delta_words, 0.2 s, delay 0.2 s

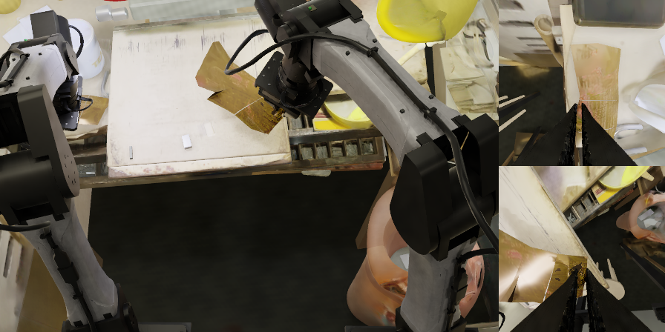R 40 697 469, -13 98 17, 84 20 -49, 13. L -375 806 526, -34 93 16, 3 -16 99, 8. Camera 854, -2 89 46, 100 2 0

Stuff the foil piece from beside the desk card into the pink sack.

R right 11 up 60 near 32 tipaway 9 ccw 5 tipleft 4 close 13 L left 8 up 77 near 25 tipaway 8 cw 6 tipright 2 close 8
